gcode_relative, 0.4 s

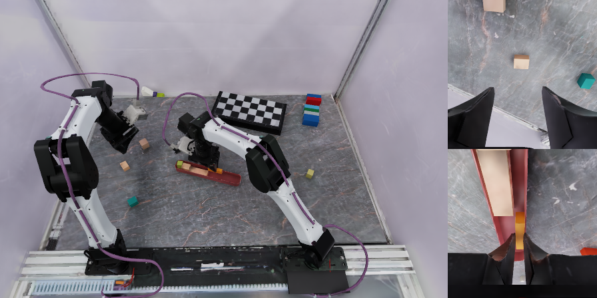R 327 12 40, 2 3 -100, 95 -32 1, 10. L 376 341 129, 16 -19 -97, -77 -64 -1, 59. Camera -189 -17 906, 57 -1 -82, -2 -100 0

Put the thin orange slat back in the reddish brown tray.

T1 G91 G1 X4.2 Y8.1 Z0.1 A0.2 B0.3 C-0.4 S0.0
T2 G91 G1 X0.0 Y0.0 Z0.0 A0.0 B0.0 C0.0 S58.9
